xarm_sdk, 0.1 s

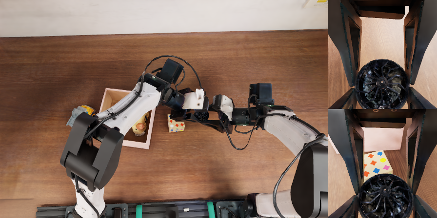R 305 -122 108, 22 87 -44, 97 -25 -2, 51. L 312 -95 109, -19 -73 -65, -97 25 1, 50. Camera 67 27 788, 37 -1 -93, -4 -100 0
right.set_servo_cartesian([304.7, -122.3, 108.5, -177.9, -64.0, 73.6])
right.set_gripper_position(464)
left.set_servo_cartesian([311.8, -95.2, 108.6, 179.0, -49.3, -103.4])
left.set_gripper_position(454)

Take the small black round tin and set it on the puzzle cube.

right.set_gripper_position(394)
left.set_gripper_position(416)
